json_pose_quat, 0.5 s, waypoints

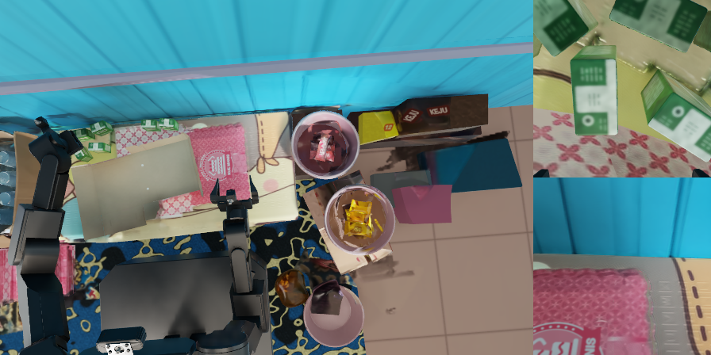R 447 -227 171, 94 1 -34, 2 -100 3, 99. L 596 298 143, 12 6 -99, 50 -87 1, 58. Camera 342 -328 1377, 9 0 -100, -8 -100 -1
{"right": {"position": [0.447, -0.227, 0.171], "rotation": [0.006, 0.818, 0.014, 0.575], "gripper": 0.099}, "left": {"position": [0.596, 0.298, 0.143], "rotation": [0.013, -0.964, -0.256, -0.066], "gripper": 0.058}}

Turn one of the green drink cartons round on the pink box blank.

{"left": {"position": [0.595, 0.312, 0.124], "rotation": [0.016, -0.961, -0.270, -0.055]}}
